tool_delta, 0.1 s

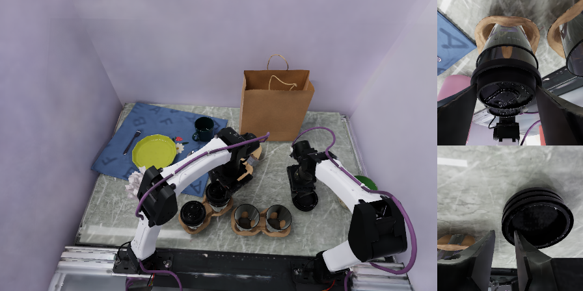R 295 867 367, 0 99 16, 100 0 5, 26. L 11 791 356, 0 100 -1, 65 0 -76, 73. Camera 935, 0 83 56, 100 0 0

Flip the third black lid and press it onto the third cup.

R500500500500500500501 L500500512500501500495
